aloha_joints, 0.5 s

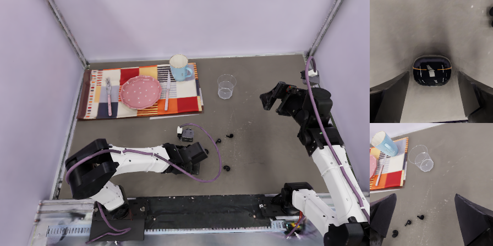R joints 2 48 44 -14 -9 20, 313 -254 248, 92 20 -33, 6 -92 -38, 89. L joints -66 88 44 -29 -25 -54, 158 69 23, 49 -6 -87, -13 -99 0, 75. Camera -179 29 951, 50 3 -87, -1 -100 -5
[-1.153, 1.533, 0.768, -0.510, -0.435, -0.946, 0.85, 0.040, 0.839, 0.762, -0.239, -0.159, 0.355, 1.00]

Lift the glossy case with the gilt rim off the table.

[-1.153, 1.533, 0.766, -0.509, -0.436, -0.944, 0.38, 0.040, 0.839, 0.762, -0.239, -0.159, 0.355, 1.00]
